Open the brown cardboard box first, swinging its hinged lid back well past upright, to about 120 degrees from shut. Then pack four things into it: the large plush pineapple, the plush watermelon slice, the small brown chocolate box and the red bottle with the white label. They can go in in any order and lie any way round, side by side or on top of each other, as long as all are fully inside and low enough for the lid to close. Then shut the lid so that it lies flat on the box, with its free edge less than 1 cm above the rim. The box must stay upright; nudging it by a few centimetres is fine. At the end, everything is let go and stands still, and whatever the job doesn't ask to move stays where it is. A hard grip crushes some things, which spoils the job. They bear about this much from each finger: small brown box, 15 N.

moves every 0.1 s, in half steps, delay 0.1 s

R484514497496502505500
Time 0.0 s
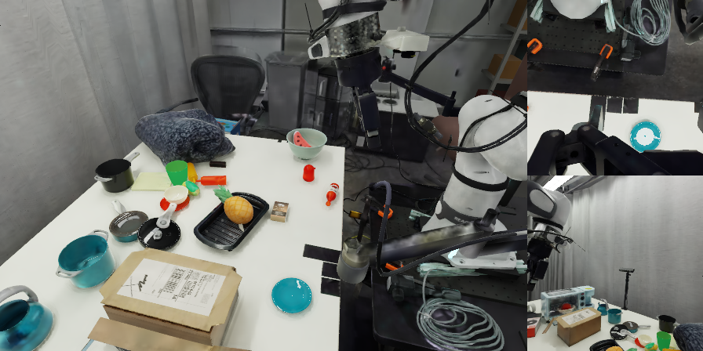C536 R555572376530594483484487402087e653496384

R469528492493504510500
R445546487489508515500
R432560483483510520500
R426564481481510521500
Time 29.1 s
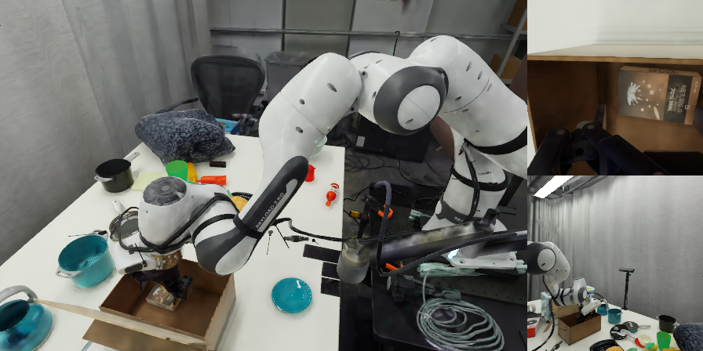C536 R438655350474596505592526472082e557540376

R548340507504500493500
R560354515505500491500
R579392535503502490481
R592426549503502490481
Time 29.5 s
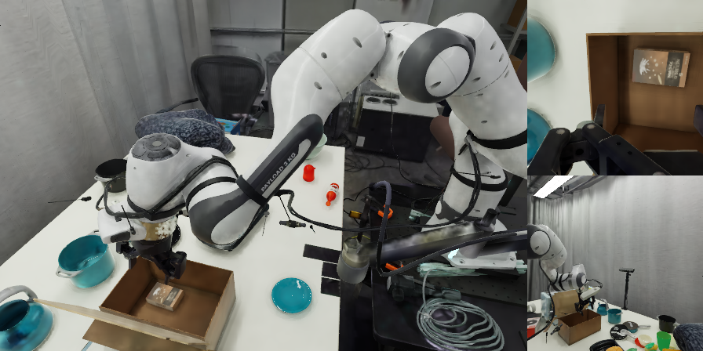C536 R441634350474597505592526472073e563528378

R603462565502502488485
R611482574502502488495
R611492574501502490500
R608492571500502492500
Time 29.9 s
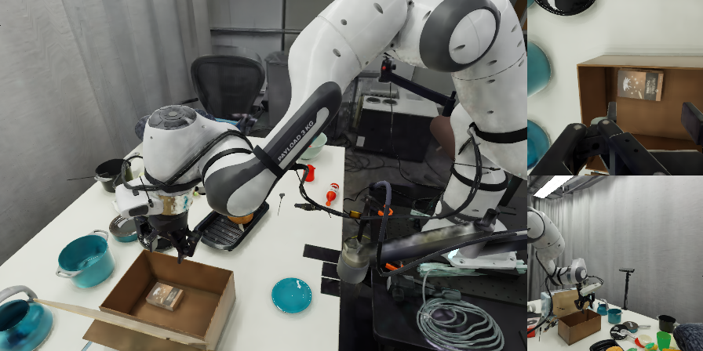C536 R451632359479598506593522471063e570520382

R606492569
R603490565499502496500
R603490565
R603488565497502497500
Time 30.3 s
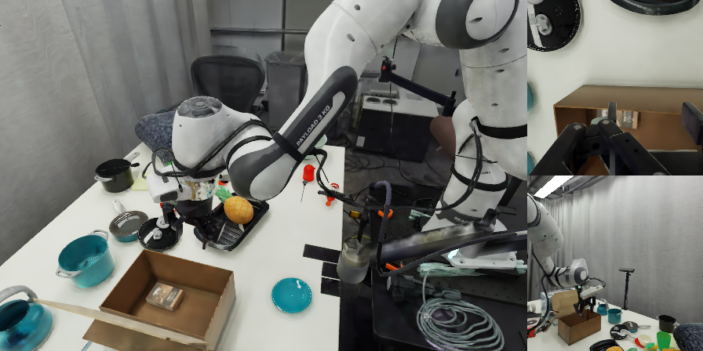C536 R464633370482598506594519471063e577512386

R601488565497502497500
R599488566499502497500
R599488566499502497500
R598488564499502497500
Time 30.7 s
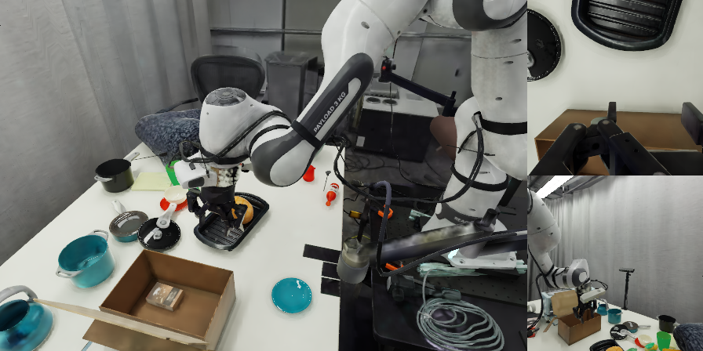C536 R474633379484599505594516470063e583507389

R598488564499502497500
R598488564499502497500
R596488563499504497500
R596488563
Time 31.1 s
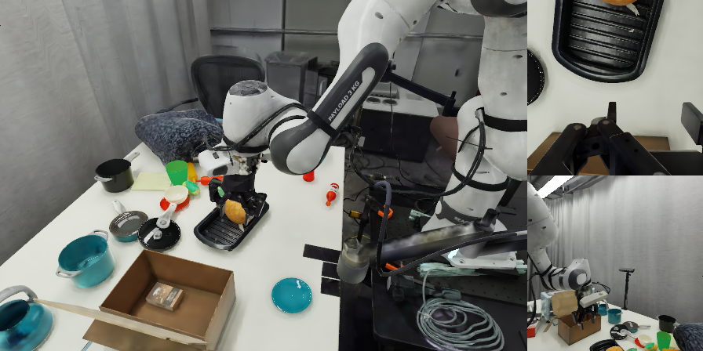C536 R488634390487599504594513468063e592502391

R593488564499502497500
R593488564
R591488566499502497500
R591488566
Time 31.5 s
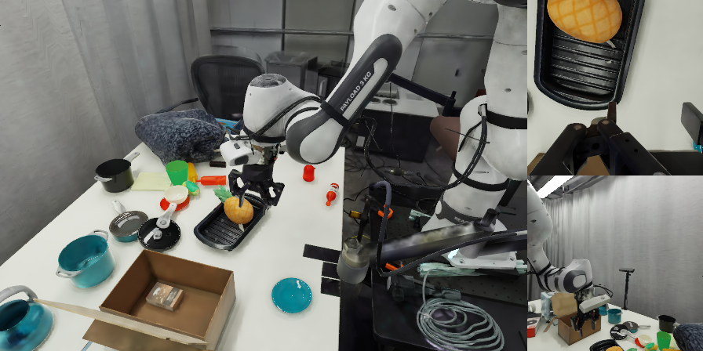C536 R498634398490599503594511468063e598499393

R591490566501504498500
R591490566
R591490566501504498500
R589490565
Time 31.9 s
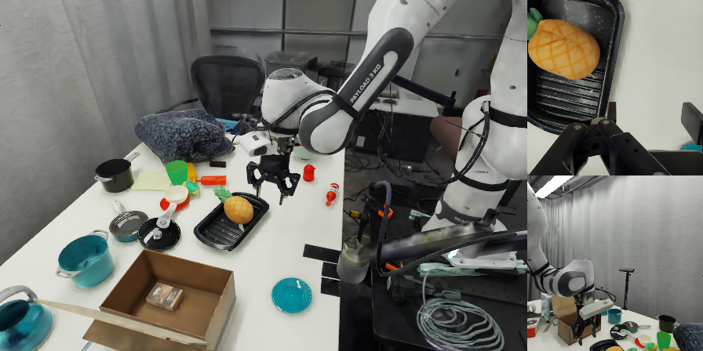C536 R509634408492600503594508467063e604496393

R589488565498502499500
R589488565498502499500
R587490565498502499500
R587490563501504498500
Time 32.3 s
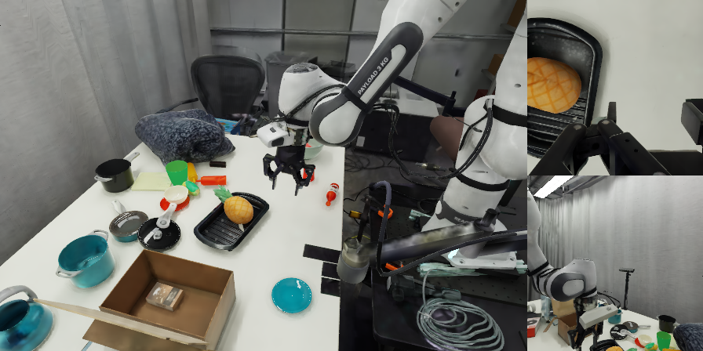C536 R522634419494600502594506466063e612495394

R588490561
R587490558499502497500
R588490561
R588490561499502497500
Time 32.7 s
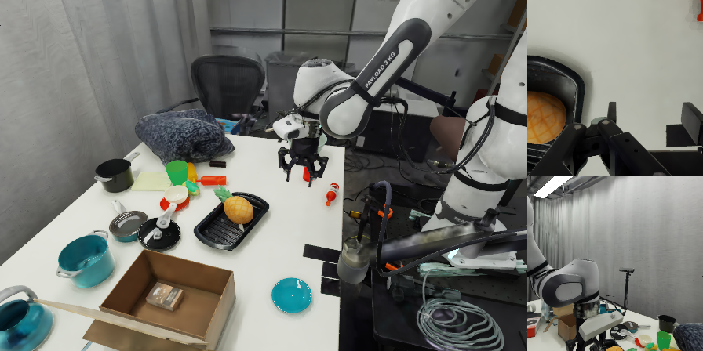C536 R532635429496600502594505465063e617494395

R588492561499504496500
R589492559
R590494559497502495500
R591494558498500493500
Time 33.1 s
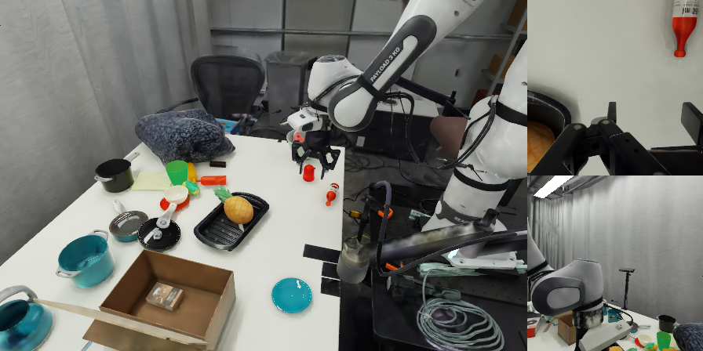C536 R543635438497600501593503463063e621493395

R589508557498500493500
R586522554500500494500
R581532548
R565544541
